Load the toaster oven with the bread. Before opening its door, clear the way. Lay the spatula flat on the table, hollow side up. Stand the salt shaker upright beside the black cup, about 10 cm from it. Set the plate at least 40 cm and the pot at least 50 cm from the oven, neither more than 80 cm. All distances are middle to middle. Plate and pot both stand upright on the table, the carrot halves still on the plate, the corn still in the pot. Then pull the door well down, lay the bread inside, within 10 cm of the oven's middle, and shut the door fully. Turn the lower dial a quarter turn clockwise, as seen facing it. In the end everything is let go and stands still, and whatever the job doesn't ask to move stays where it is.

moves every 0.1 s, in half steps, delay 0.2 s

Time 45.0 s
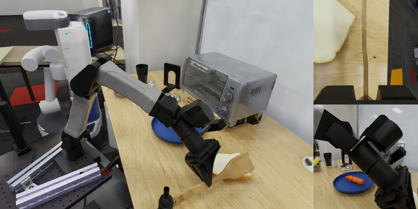C531 R536623339561568459530432433006

R544536436473504487494
R530552465482502492494
R518568480488504496494
R509580484491506499494
R499592487494506502494
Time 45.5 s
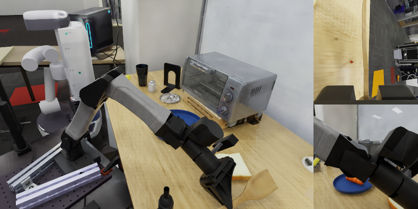C531 R546624325568554450523419446006

R493588492496506506494
R487578494498506507494
R487566494498506507494
R489558493498506507494
R489554493498506507517
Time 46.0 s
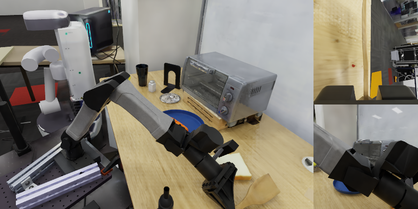C531 R548629324569551449522418447006

R487550494498506507517
R485548495499506509516
R488544496498506507500
R488542496498506507500
R488542496498506507500
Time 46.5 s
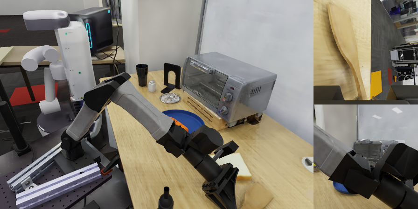C531 R548629323569550448521417448023

R488544496501504508500
R489546498501504508500
R489544500501504508500
R489536500501502508500
R494518500
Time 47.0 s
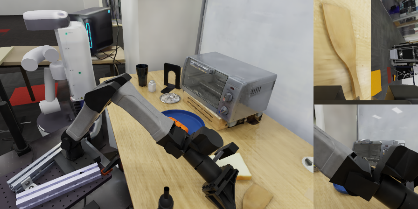C531 R547631323568551447521417448022

hold
R500496500
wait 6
R487484511
R474468523
R460452535
R451434544
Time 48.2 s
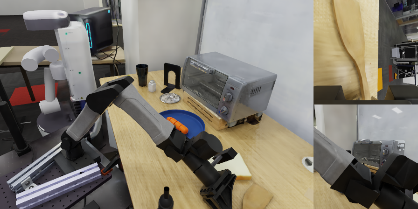C531 R546635323566552446523418448022

R445396551
R446358561502502495500
R444358594525508497500
R439378620548516503500
R436438642576524514500
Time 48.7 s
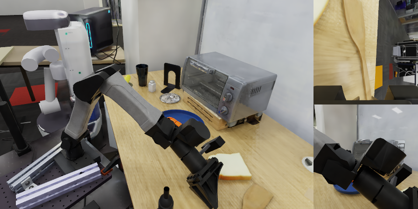C531 R535625329564555446525419447022

R434484653595530524500
R425518663608534532500
R416536673619534536500
R417550681622534539505
R414560691625532542505
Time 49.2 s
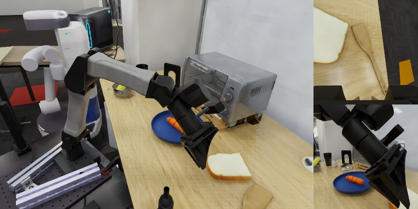C531 R529611350556575465517448416022

R418552696627532542500
R427532697626534538500
R453528674608530530500
R469536655588526524500
R483542618561518520500
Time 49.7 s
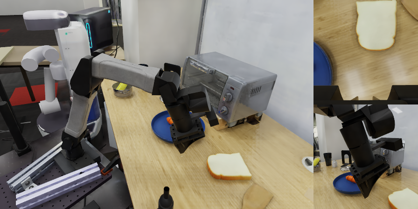C531 R517620378537592514503514401026

R504536588540510510500
R520514559523506500500
R523500538515504494500
R516494526513502495500
R513494523511502496500
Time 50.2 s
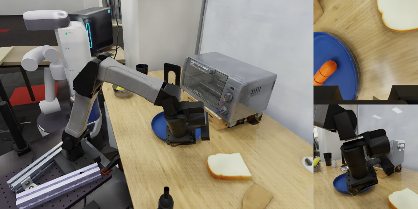C531 R513628393529589536490540409026

R509494522510500498500
R506494521510500498500
R505496519508500499500
R504498516
R502500510
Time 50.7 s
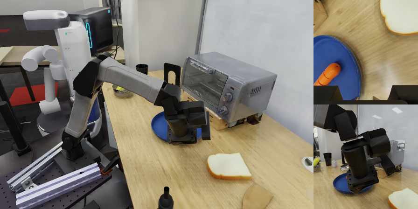C531 R515628394531587538490543410026

R500502504
hold
hold
hold
hold
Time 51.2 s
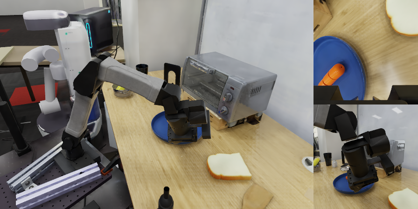C531 R515627396532586541490546411026

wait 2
R507516506
R509532514
R513538518
R514538520
R518528514
R521524509
R516514503
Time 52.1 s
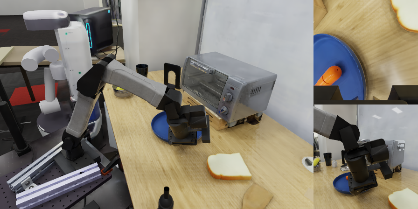C531 R516634400530586542490546412026

R513508499
R507502497
R507502497
R507502497
R507502497
R507502497
R507502497
R507502497495502498474
R507502497495502498474
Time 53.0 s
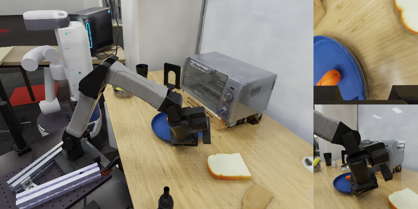C531 R517636401530586542490546412026

R506502498496500500487
R503502497496500500495
R503502497496500500495
R503502497497500499495
R503482497
R503462497
R503448497
R501432497
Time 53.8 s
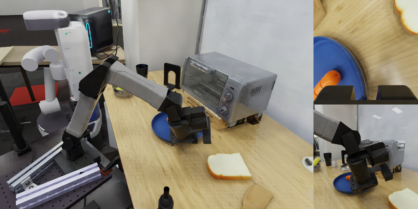C531 R518636401531586541490546412006

R499440498
R494450502
R491460505
R491462505
R493460505
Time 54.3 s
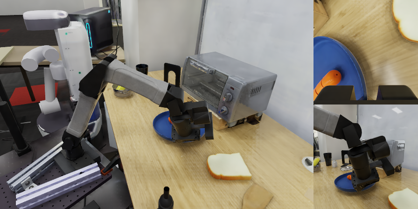C531 R519632400531587538490543410006

R495460504
R498464505
R498472505
R498478505
R498482505
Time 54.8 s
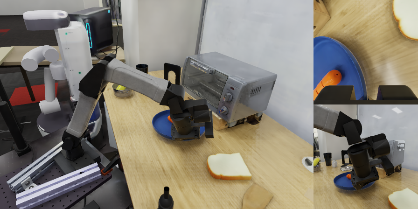C531 R518630400530587538489543410006

R500482504
R503482503
R503484503
R503488501
R502492499
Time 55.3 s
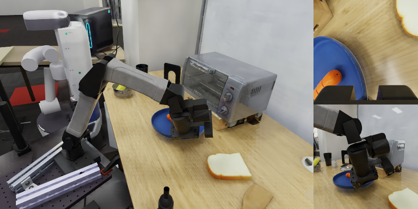C531 R518629401529587540490545411006

hold
R502504499
R501504497
R501504497
R501504497
R501504497
R501504497
R502504499
R502504499
R501504497
R477504513498496501495
R454506526498492501495
R417508546498488501495
R396506563498482501495
